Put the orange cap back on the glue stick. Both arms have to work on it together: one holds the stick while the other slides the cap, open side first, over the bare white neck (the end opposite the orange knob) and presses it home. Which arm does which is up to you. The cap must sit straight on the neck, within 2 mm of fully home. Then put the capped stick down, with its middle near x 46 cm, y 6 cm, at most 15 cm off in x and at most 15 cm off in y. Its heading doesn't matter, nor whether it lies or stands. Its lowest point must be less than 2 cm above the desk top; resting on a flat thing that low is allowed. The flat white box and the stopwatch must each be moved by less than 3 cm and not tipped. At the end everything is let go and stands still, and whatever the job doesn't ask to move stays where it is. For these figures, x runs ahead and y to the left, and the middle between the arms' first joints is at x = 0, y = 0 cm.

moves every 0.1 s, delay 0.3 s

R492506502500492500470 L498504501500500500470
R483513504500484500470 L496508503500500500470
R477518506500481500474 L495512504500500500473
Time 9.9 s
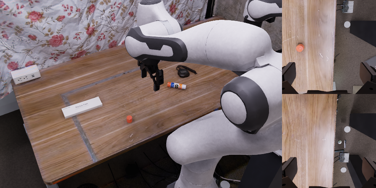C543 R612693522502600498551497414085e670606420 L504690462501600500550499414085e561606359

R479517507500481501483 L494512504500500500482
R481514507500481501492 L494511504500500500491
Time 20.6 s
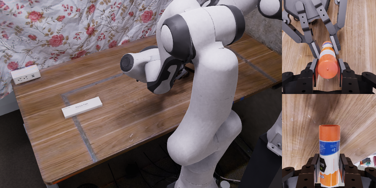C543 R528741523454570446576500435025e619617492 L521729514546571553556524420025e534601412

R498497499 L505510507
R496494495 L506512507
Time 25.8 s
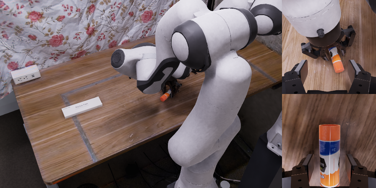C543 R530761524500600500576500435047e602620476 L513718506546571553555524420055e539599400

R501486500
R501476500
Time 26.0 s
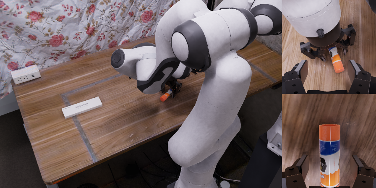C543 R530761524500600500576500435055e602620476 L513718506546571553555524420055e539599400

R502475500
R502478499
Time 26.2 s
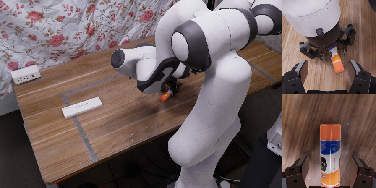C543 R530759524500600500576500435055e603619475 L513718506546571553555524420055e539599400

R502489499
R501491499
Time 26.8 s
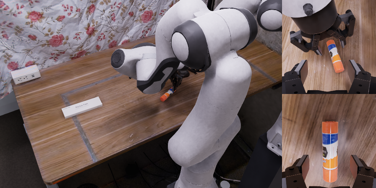C543 R530749524500600500576500435055e608614473 L513718506546571553555524420055e539599400

R501494500
R501492500
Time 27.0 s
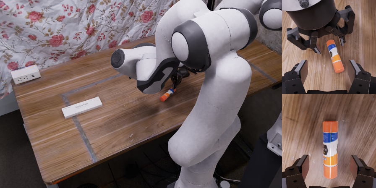C543 R530746524500600500576500435055e609613472 L513718506546571553555524420055e539599400

R501492500
R501496500
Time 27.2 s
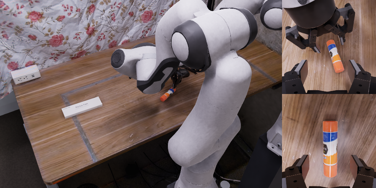C543 R530745524500600500576500435055e610613472 L513718506546571553555524420055e539599400

hold
hold
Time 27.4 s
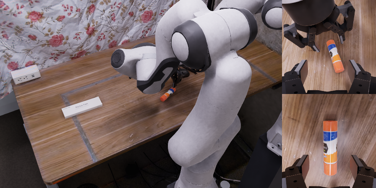C543 R530743524500600500576500435055e611612472 L513718506546571553555524420055e539599400

hold
hold
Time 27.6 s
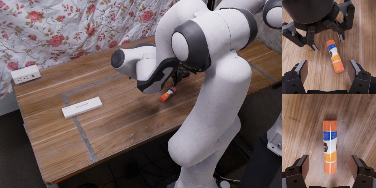C543 R530743524500600500576500435055e611612472 L513718506546571553555524420055e539599400

hold
hold
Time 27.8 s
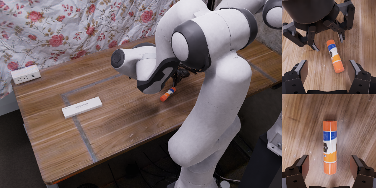C543 R530743524500600500576500435055e611612472 L513718506546571553555524420055e539599400

hold
hold
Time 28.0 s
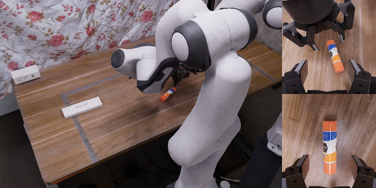C543 R530743524500600500576500435055e611612472 L513718506546571553555524420055e539599400

hold
hold
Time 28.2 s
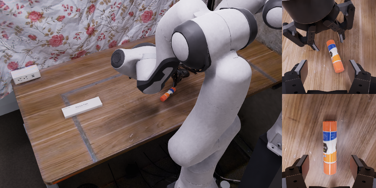C543 R530743524500600500576500435055e611612472 L513718506546571553555524420055e539599400

hold
hold
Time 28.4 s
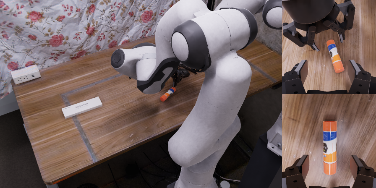C543 R530743524500600500576500435055e611612472 L513718506546571553555524420055e539599400

hold
hold
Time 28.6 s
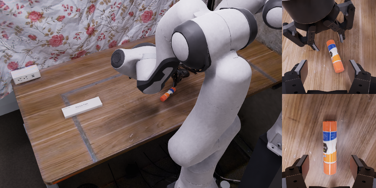C543 R530743524500600500576500435055e611612472 L513718506546571553555524420055e539599400

done
